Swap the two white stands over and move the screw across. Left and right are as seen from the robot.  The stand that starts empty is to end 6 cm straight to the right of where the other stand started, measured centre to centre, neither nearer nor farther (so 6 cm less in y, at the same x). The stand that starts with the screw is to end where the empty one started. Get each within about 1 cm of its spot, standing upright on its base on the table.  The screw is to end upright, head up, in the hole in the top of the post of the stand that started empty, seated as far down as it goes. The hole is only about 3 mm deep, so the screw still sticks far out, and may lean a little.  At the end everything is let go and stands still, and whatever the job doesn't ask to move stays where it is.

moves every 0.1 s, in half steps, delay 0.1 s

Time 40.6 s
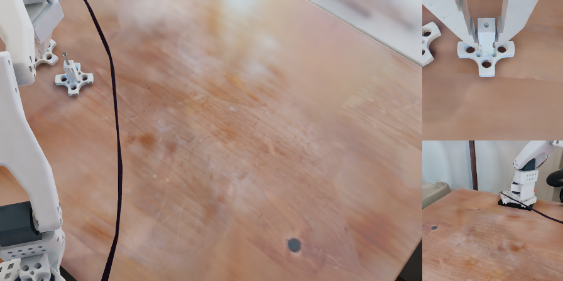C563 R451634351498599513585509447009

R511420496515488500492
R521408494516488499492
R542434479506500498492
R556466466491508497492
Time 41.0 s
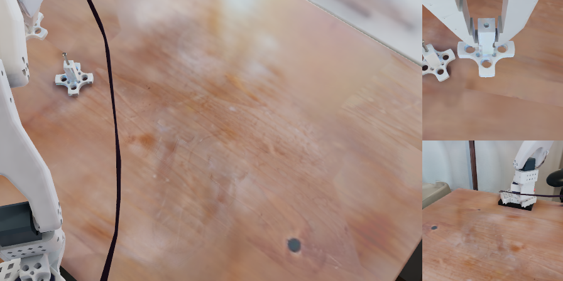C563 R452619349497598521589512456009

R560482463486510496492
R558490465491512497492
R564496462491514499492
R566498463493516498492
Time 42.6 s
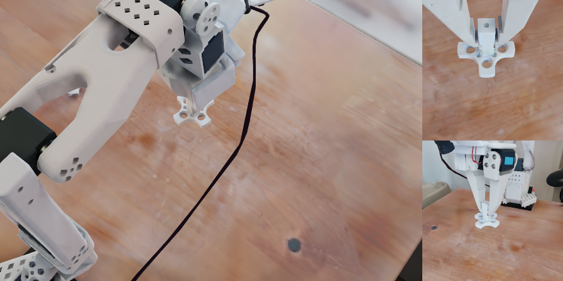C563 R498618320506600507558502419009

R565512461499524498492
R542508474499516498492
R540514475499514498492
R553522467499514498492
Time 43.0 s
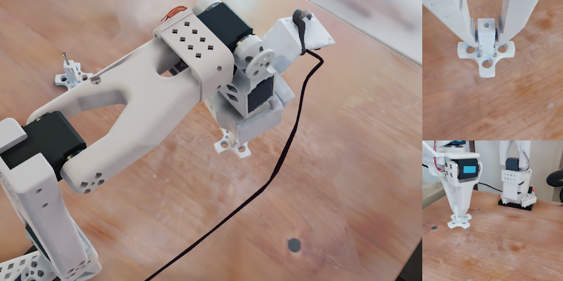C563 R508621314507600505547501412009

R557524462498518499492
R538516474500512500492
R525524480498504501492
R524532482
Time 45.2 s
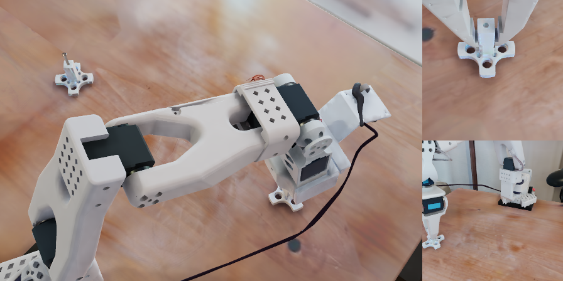C563 R522635307510599504541500409009

R499504496
hold
hold
R498502501499498502516
R500502500500498500516
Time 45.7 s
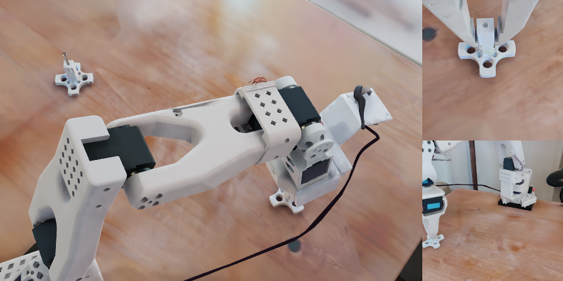C563 R522635306510599504541500409010

R501500502500500500512
R501494504
R501494504
R503494503
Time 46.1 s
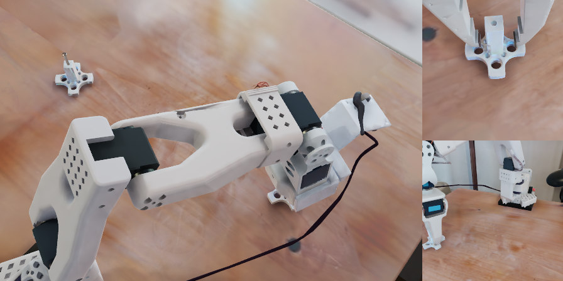C563 R521636305508600503541499409023

R503496503
R502482501
R503468497
R504452499
R504442501
R504448499
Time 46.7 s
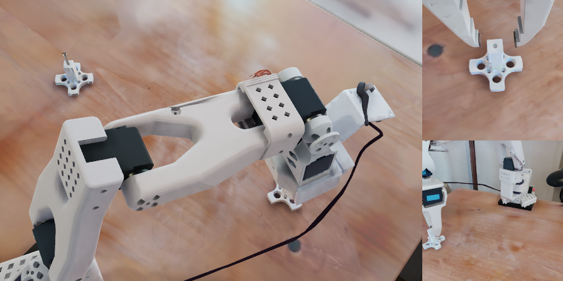C563 R520630305505600502541500409023

R504456499501502498500
R504474499
R504490499
R501496498
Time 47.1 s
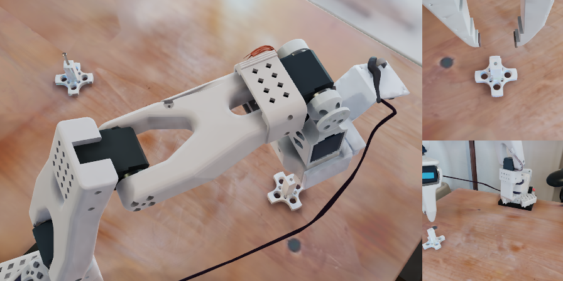C563 R521623305507600503541500409023

hold
hold
hold
hold
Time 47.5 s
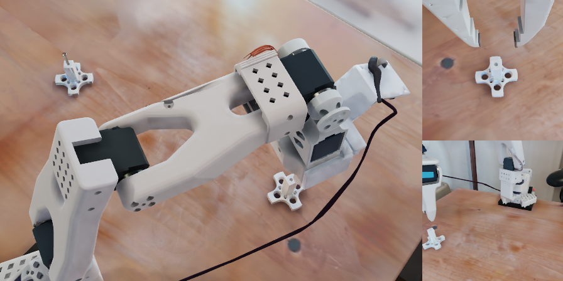C563 R521623305507600503541500409023

hold
hold
hold
hold
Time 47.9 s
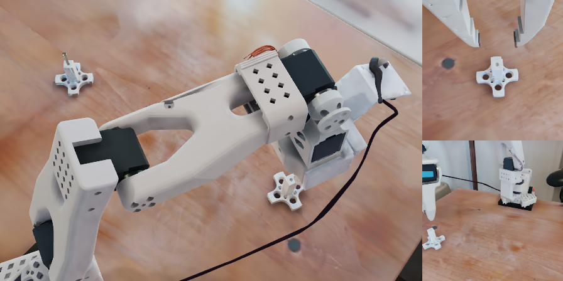C563 R521623305507600503540500408023

hold
hold
hold
hold
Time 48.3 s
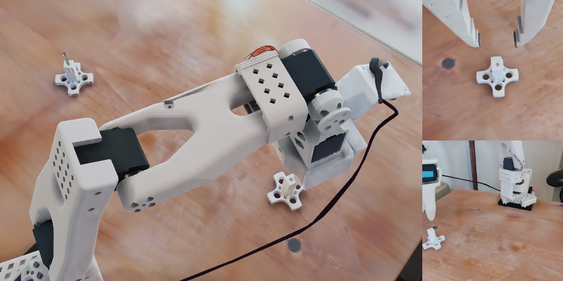C563 R521623305507600503540500408023

hold
hold
hold
hold
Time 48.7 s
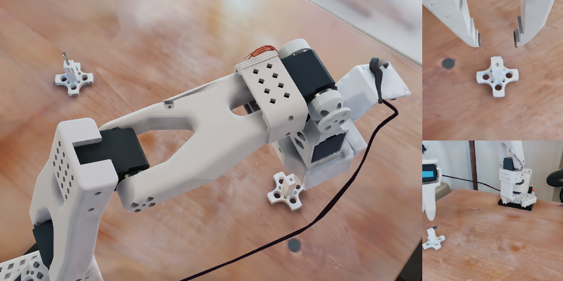C563 R521623305507600503540500408023

done
